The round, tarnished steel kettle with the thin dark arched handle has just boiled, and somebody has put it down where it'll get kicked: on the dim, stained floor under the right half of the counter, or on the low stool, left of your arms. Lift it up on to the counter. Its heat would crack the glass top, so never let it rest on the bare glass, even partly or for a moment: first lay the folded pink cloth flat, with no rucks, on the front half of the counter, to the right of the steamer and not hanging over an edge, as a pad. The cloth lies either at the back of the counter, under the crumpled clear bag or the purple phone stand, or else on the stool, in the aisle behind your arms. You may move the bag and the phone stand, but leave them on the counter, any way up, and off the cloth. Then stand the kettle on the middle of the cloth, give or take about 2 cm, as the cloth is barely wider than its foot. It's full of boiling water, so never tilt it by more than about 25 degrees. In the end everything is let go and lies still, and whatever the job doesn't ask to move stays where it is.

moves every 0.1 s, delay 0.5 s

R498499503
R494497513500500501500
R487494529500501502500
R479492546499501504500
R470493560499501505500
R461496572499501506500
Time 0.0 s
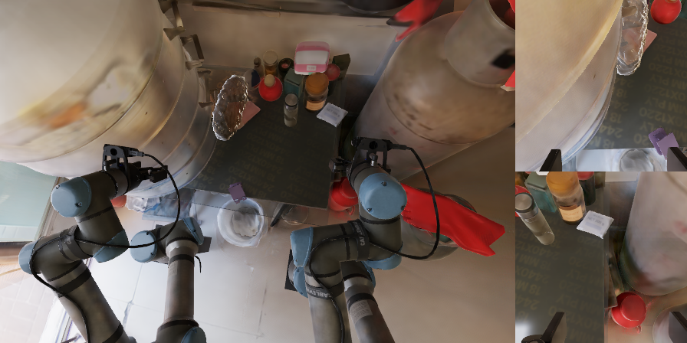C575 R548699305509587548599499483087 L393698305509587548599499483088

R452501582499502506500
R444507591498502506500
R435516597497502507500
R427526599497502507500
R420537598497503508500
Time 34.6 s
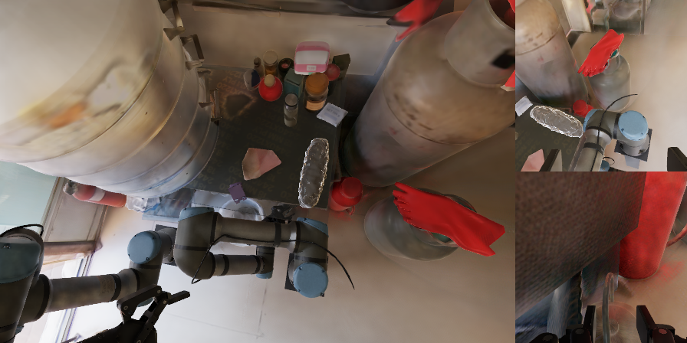C575 R504872286568559545554501416039 L460624216567571522517515402088

R507511506498498502500
R507511506
R508511506498498501500
R507511507
R507511506499498502500
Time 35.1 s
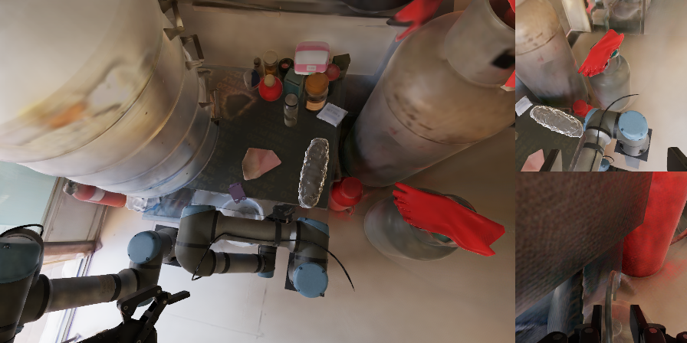C575 R505875287566560545556501417028 L460624216567571522517515402088

R507511506499498502500
R506507504
R507506502
R506506499
R506506499
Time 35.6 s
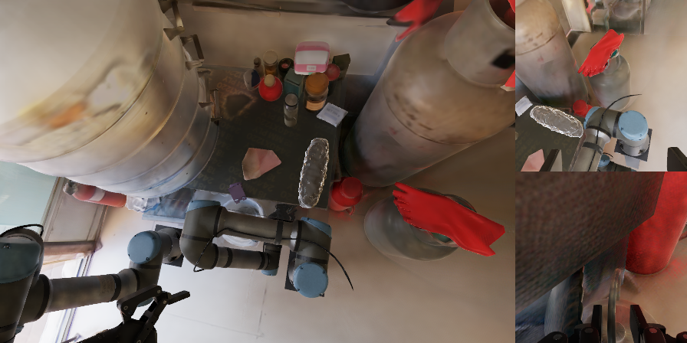C575 R507880290563563545558501419028 L460624216567571522517515402088

R506505499
R505506499
R507506499
R504504500500500499472
R502502500500500499472
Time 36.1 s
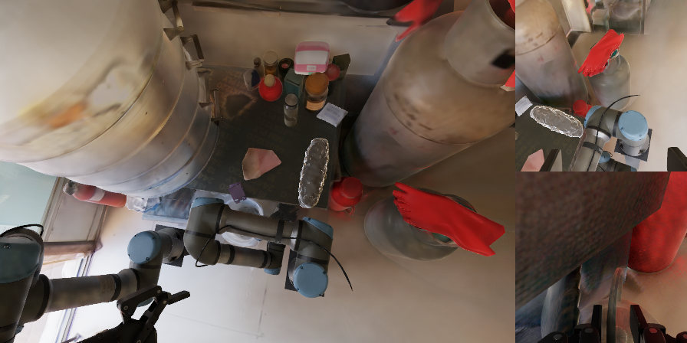C575 R510883291561565546559501420028 L460624216567571522517515402088

R501501500500500500473
R500500500500500501485
R500500500500500501485
R501500500500500500485
hold
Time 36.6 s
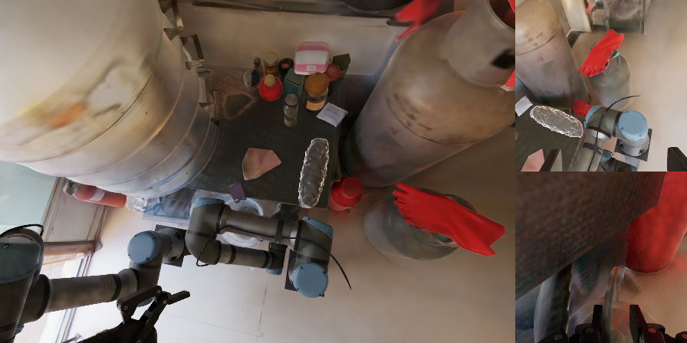C575 R512885291561564546559501419027 L460624216567571522517515402088

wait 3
R502499498499500499490
R503498496498501498490
R504497495497501498490
R502497496498501498490
R502497497498500499490
R502497497498501499490
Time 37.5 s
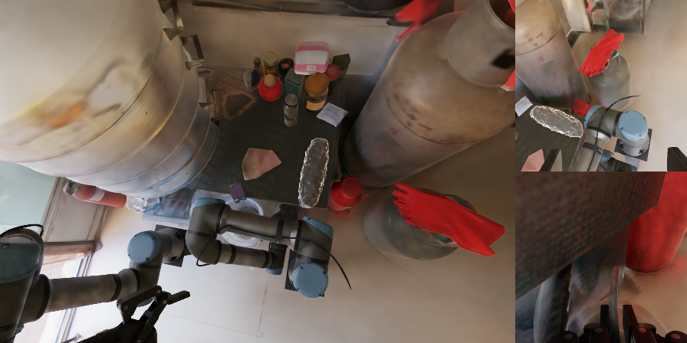C575 R512885291561565546559501419015 L460624216567571522517515402088

R501497498
R501497498499501499490
R501498498
R501498498499500498490
R501498498
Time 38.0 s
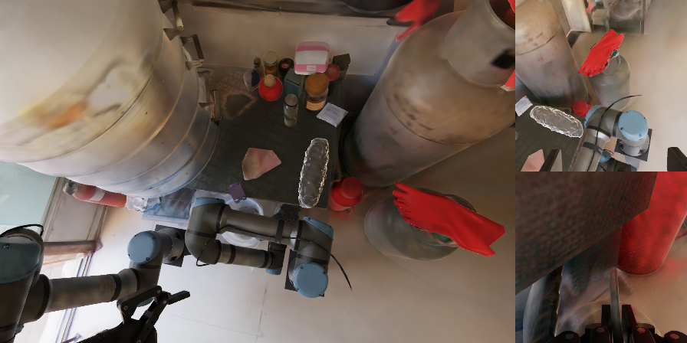C575 R513885289563564543558497419013 L460624216567571522517515402088

R502497498498500499490
R501498498
R502498498498501499490
R501498498
R501498498
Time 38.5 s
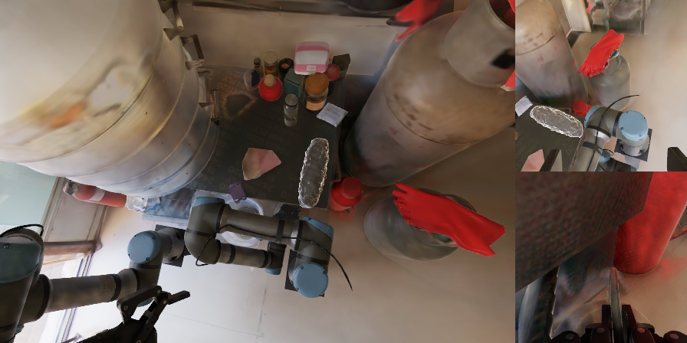C575 R514884288565564541557494418013 L460624216567571522517515402088

R500498499499500499490
R501498498
R501498498
hold
hold
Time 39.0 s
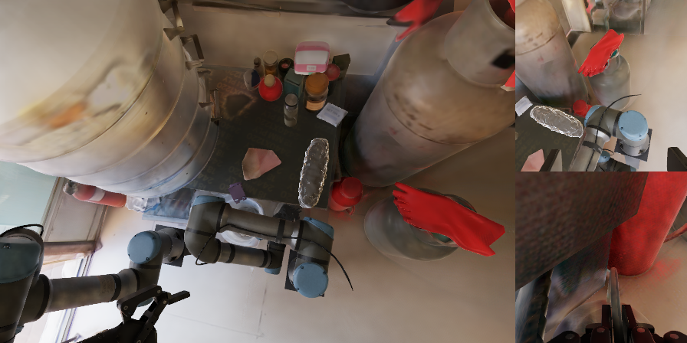C575 R515883287566564539556492418013 L460624216567571522517515402088

hold
hold
R503499495500502499490
R506498489500504498490
R507498485500505498490
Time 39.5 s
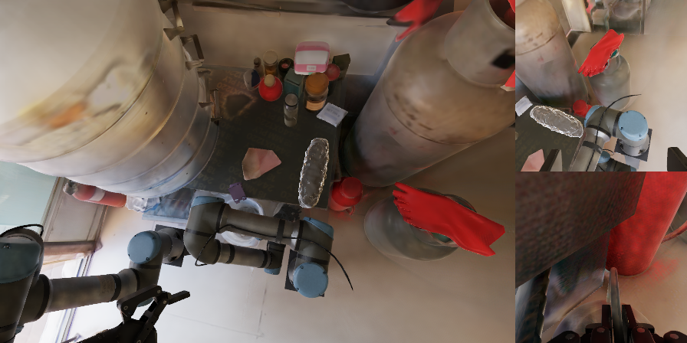C575 R515883286567564538556491418013 L460624216567571522517515402088

R506497485501505498490
R505498485501505499490
R505497484501506498490
R504497484501506499490
R503496484501506498490
R501498490501504499490
R500497490501504499490
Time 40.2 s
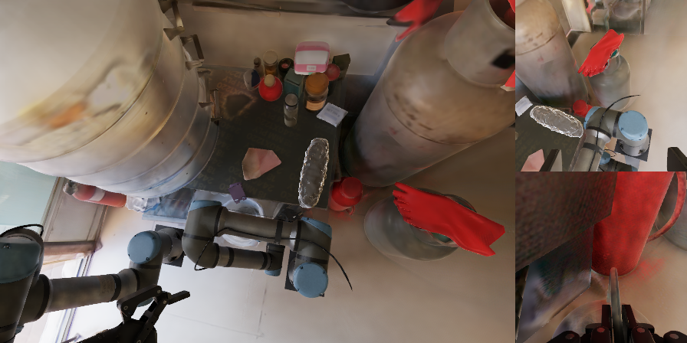C575 R517882281570562534551490415013 L460624216567571522517515402088

R500496488501505499490
R499494484501506499490
R499492485500506498490
R497491486500505499490
R497490487500505499490
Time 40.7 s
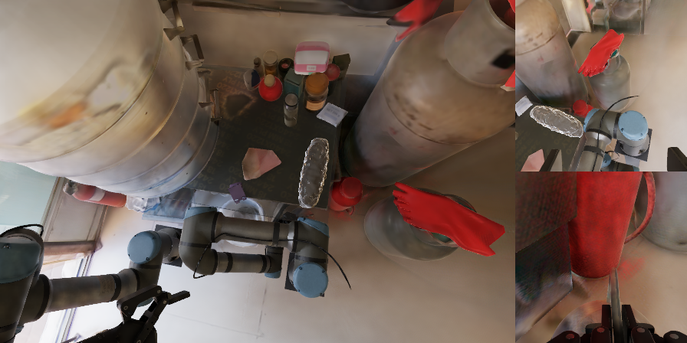C575 R519881275575560529543490410013 L460624216567571522517515402088

R496489488501504499490
R495488490501503499490
R494486491500502499490
R495486492500502499490
R495486492
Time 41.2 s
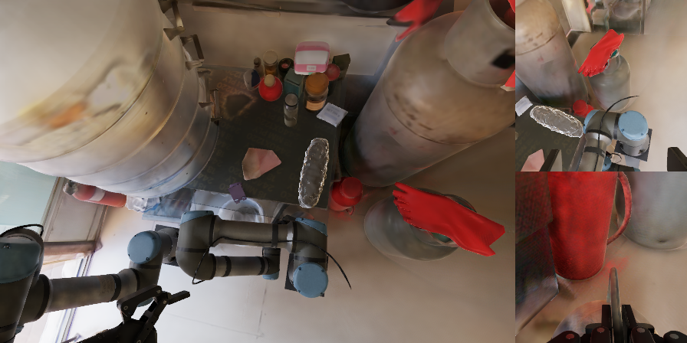C575 R519878269578558524536490407013 L460624216567571522517515402088

R494486493
R494485494
R494485495
R494485495
R493486495500500499490
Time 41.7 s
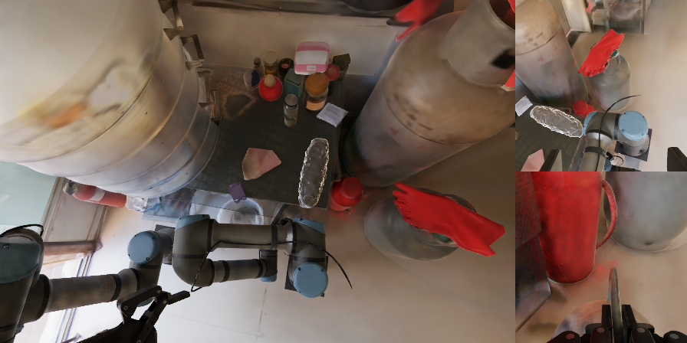C575 R516872264580556520531490405013 L460624216567571522517515402088

R494485495
R494485496500499499490
R494485496500498500490
R493485497
R494485497501498500490
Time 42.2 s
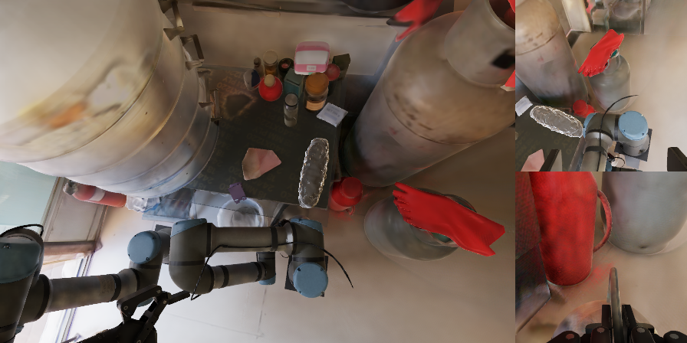C575 R514865261580556520531490405013 L460624216567571522517515402088

R494485497501498500490
R494485497500497500490
R494485497500497500490
R494484497500497500490
R494485497500497499490
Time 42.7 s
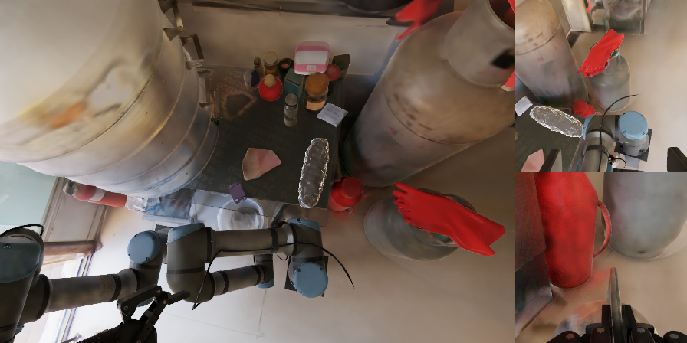C575 R511859260580555522533490406013 L460624216567571522517515402088

R493485498500497500490
R493485498500497500490
R493484499500497500490
R493485499500497500490
R493485499500496500490
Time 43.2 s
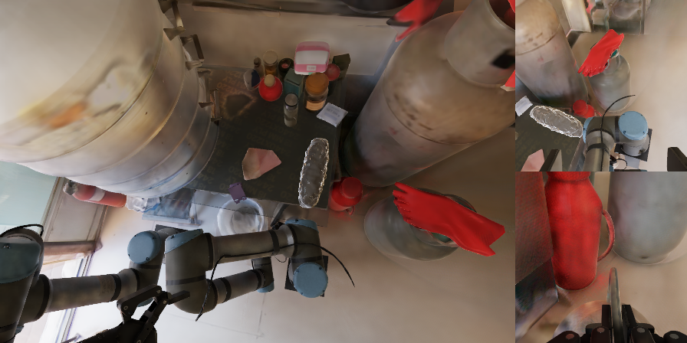C575 R509853259579555525536490407013 L460624216567571522517515402088

R494485498500496500490
R493485498500496500490
R493485499500497500490
R495490499
R495490500500498500490
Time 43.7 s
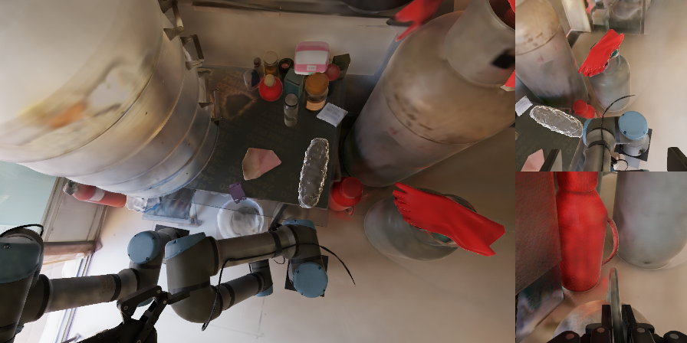C575 R506845258578555529541490409013 L460624216567571522517515402088

R495489499500497500490
R495490499499497500490
R495490499499497500490
R494489499500497500490
R495490500
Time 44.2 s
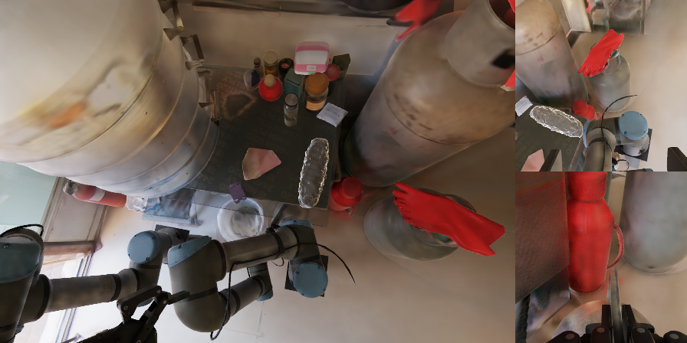C575 R503839257577555533545490411013 L460624216567571522517515402088

R495490500500497500490
R495489500500497500490
R495490499
R495490499500498500490
R494489499500497500490
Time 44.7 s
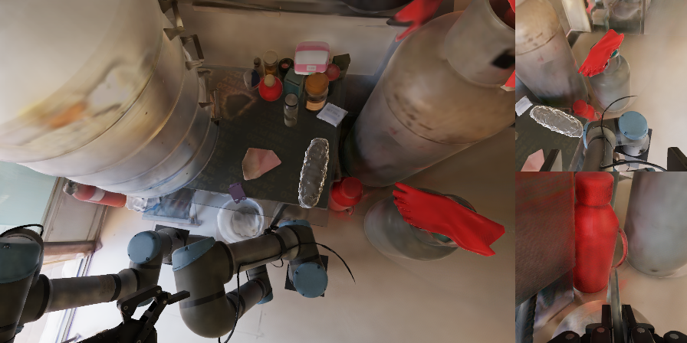C575 R500834257575555537549490414013 L460624216567571522517515402088

R495491499
R495491500500497500490
R495489500500497500490
R494490500
R494490499499498500490
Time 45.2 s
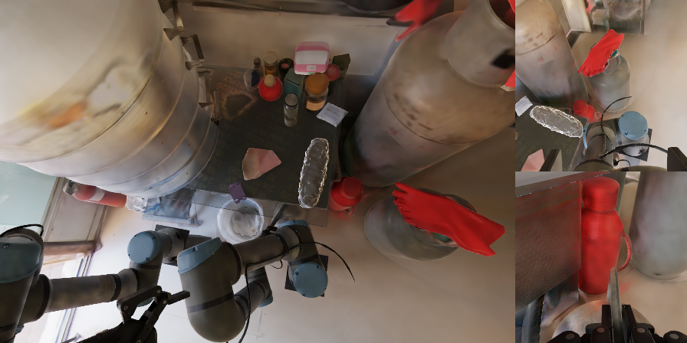C575 R499830257574555540553490416013 L460624216567571522517515402088

R494489499499498500490
R494491499
R494491499500497500490
R493489499500497500490
R493490499
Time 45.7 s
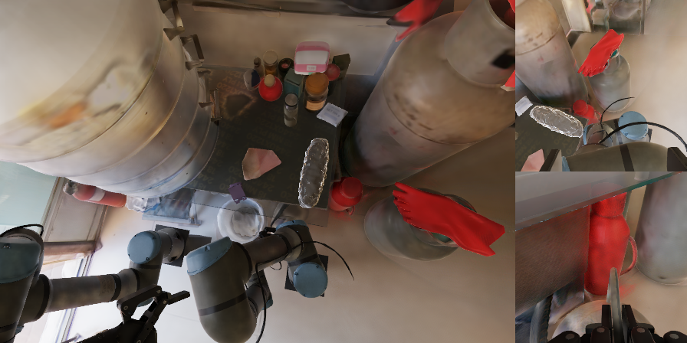C575 R496826257572555543556490418013 L460624216567571522517515402088

R493491498
R493490498500498500490
R494491498
R493491499
R493490498500499500490
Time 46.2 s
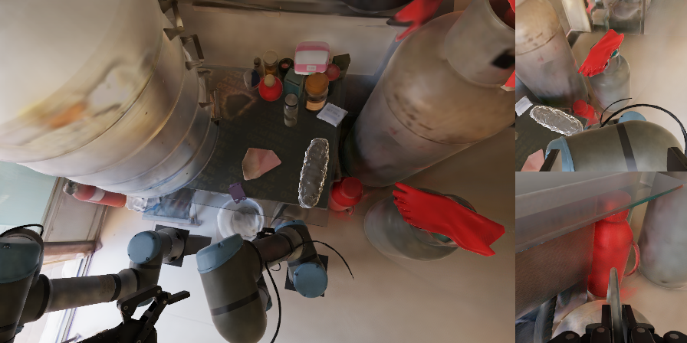C575 R494821256570555545559490420013 L460624216567571522517515402088

R493491498
R493492497
R491491497
R492492497
R492493496499502501490
